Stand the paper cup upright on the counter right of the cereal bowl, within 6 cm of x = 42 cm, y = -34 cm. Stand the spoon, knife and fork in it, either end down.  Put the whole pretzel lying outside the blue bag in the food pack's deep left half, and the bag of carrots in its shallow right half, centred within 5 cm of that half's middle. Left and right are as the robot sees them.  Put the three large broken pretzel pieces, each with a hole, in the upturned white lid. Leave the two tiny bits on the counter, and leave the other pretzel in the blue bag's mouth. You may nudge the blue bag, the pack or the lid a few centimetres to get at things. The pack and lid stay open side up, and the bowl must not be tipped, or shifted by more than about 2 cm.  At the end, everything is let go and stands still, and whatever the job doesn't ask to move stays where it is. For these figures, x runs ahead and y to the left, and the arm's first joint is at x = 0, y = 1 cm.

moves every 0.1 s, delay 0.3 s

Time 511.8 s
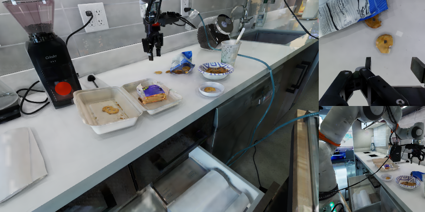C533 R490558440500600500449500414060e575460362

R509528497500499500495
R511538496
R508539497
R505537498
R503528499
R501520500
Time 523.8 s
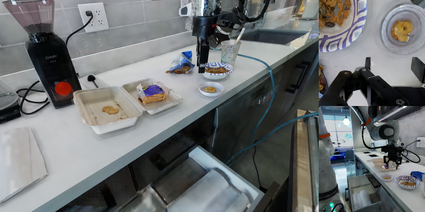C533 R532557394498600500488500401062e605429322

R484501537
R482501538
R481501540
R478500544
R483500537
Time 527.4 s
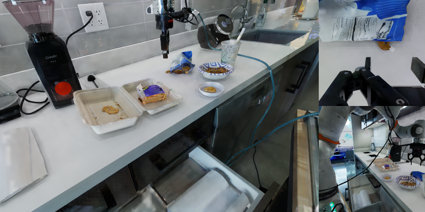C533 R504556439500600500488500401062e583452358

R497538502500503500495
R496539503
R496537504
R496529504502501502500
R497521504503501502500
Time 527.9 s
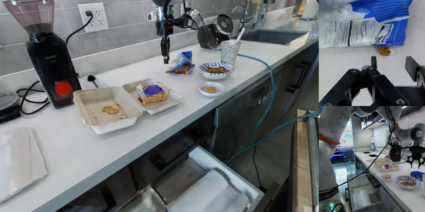C533 R504565438502600498486498401046e581454359

R498514503503501502500
R499509502502501502500
R501506501502501502500
R503504501502501502500
R505503501502501503500
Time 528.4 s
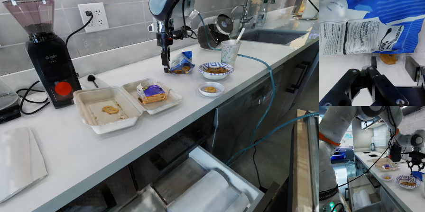C533 R504574438502600498486498401046e579458362

R507502499502501503500
R508502498502500503500
R509501497502500502500
R508500497
R507499497
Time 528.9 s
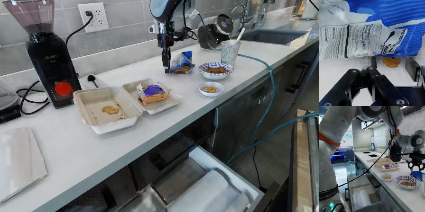C533 R505575439502600498485499401046e579458362

R508500496
R508502495
R508502495501500502460
R508502495501500502460
R508502494501500502460
R507503493500500502466
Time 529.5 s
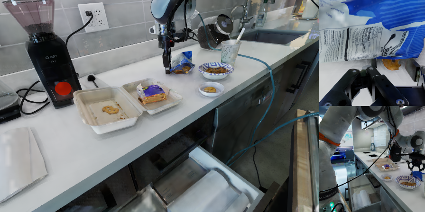C533 R506575439502600499485499401043e579458362

R507503492500500502468
R507503492500500502468
R507503492500500502468
R506503493
R504504494
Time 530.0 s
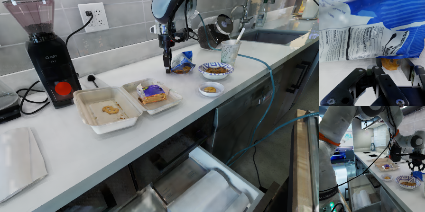C533 R506575440501600500485500401032e580457362

R502504495
R500504497
R492500500
R484497503
R477486504
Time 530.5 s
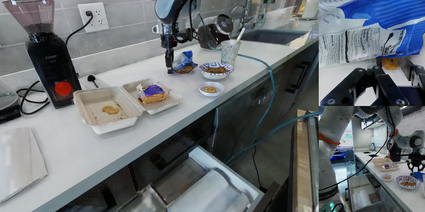C533 R508575438500600501484501401032e581455361

R471476506
R470466508
R472460508
R479469507
R485479505
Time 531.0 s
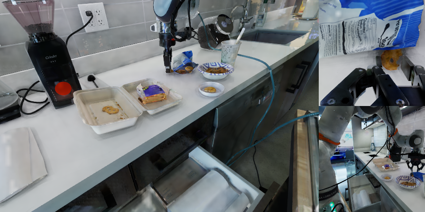C533 R504571438499600501486501401032e581455360

R490488504
R492492503
R492493502
R491493503
R491495505
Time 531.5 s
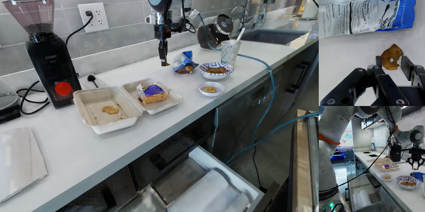C533 R501565438500600500486500401032e580455360

R493497507
R496498506
R499500505
R501500502
hold
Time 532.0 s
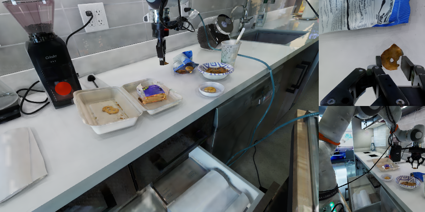C533 R499563439500600500485500401032e579456360

hold
R501499498
R501499498
R501499499
R501499499
R501499499
R501499499
R501499499
R509498489
R516498480
R525497469
R530496462
R534496459
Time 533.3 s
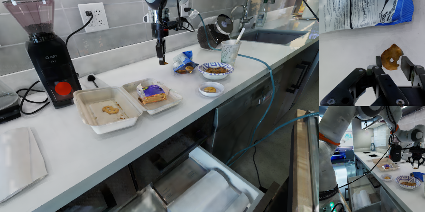C533 R500564438501600499485499401032e580455359

R537495457
R538496457
R539495457
R530496467
R529496466502500502490
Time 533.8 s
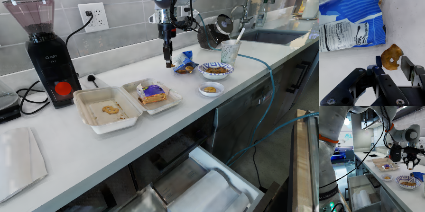C533 R510563424502600498485498401032e586445351

R529496465502499502490
R531497462502499502490
R525497470503499502490
R525496468503499503490
R526495466503499503490
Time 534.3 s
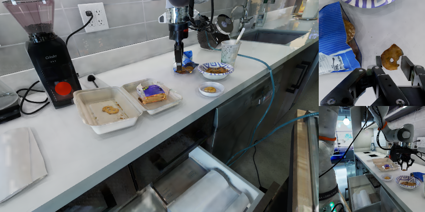C533 R519563413502600497484498401032e592438342

R529495462503499503490
R524495470503498502490
R525495469503498502490
R526495467503498503490
R527496465503497503490
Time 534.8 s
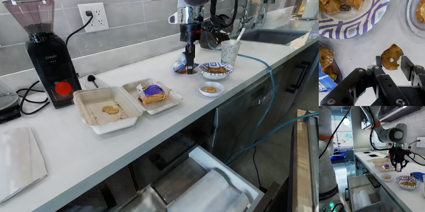C533 R530562400502600498483498402032e599432331

R522497472503497503490
R520501475503497502490
R516505479503497502490
R513509481503497502490
R510509484503497502490
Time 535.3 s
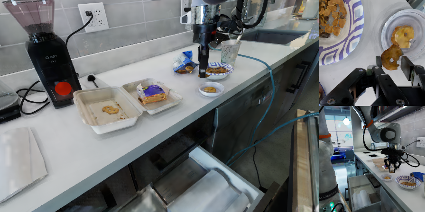C533 R538562390502600497483498402032e604429323

R506506489503498503490
R503505493503498503490
R501505495503497503490
R500506496503497502490
R499507496503497502490
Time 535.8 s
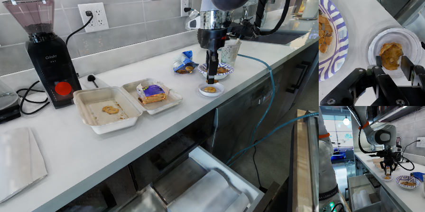C533 R543566384502600497482498402032e607429319

R498507497503497502490
R498508497503497502490
R497506498503497502490
R497504500502498502490
R496502501502498502490
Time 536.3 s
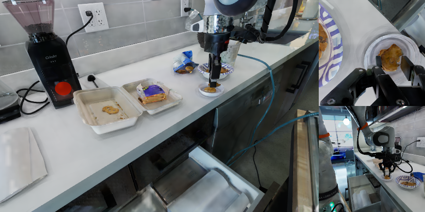C533 R544569382502600498483498401032e607429319

R495501502502498502490
R495501502502498502490
R495501502502497502490
R495501501502498501490
R497501501
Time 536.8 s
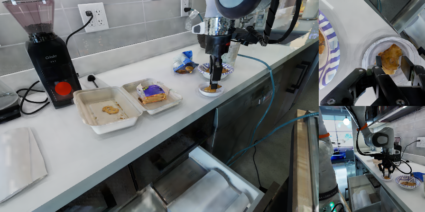C533 R545569382501600498483498401032e607429319

R499501501
R500501502
R501501502
R501501502
R501501502
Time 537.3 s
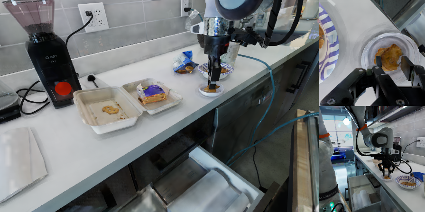C533 R543569382500600500485500401032e607429319

hold
hold
hold
hold
hold
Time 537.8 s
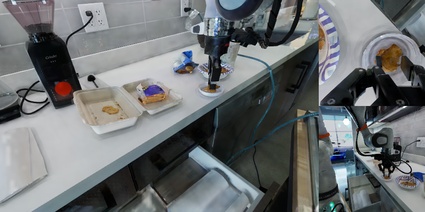C533 R543570382500600500484500401032e607429319

R500499501500499500514
R500499501500499500509
R500499501500499500509
hold
hold
hold
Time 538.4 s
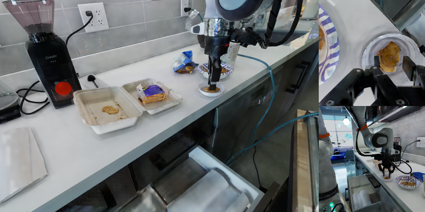C533 R543570382500600500485500401042e607429319

hold
hold
hold
hold
hold
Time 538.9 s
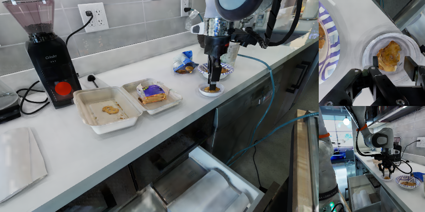C533 R543569383500600500486500401042e608428317

R501490500
R501479500
R498460498
R496444495
R489432489
R482426484
R478429479
R475433476
R478446477498503501500
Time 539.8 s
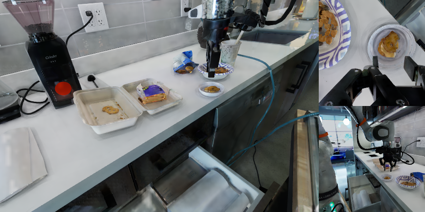C533 R540550384501600502487502401042e613428310

R481458479497503501500
R488475482497503500500
R492487484496503500500
R495495485496503500500
R496498485496503500500
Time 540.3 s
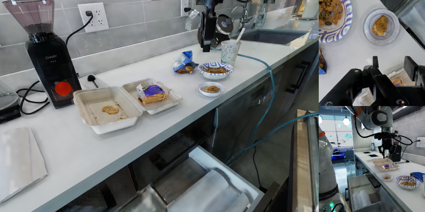C533 R534533381500600503488503401042e617428304

R496498486496503500500
R496498486496503500500
R496498488497503501500
R497498492
R499498496
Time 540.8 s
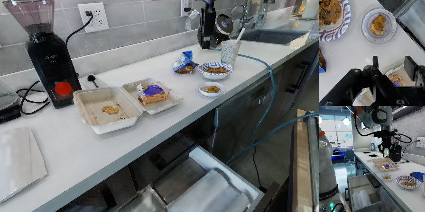C533 R533533380501600501487501401042e618428303

R501499498
R501499500
hold
hold
hold
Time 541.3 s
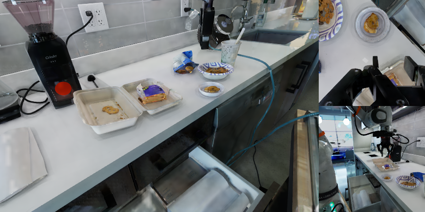C533 R532532378500600499485499401042e618428303

hold
hold
hold
hold
hold
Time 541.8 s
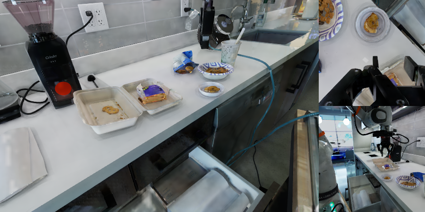C533 R532532378500600500485500401042e618428303

hold
hold
hold
hold
hold
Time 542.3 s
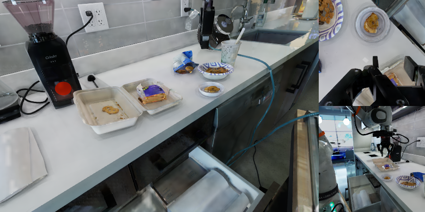C533 R532532378500600500485500401042e618428303

hold
hold
hold
hold
hold
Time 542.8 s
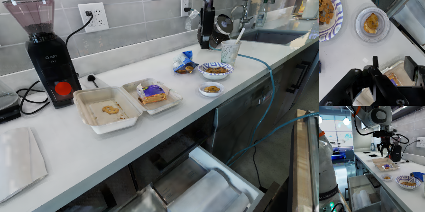C533 R532532377500600499485499401042e618428303

done
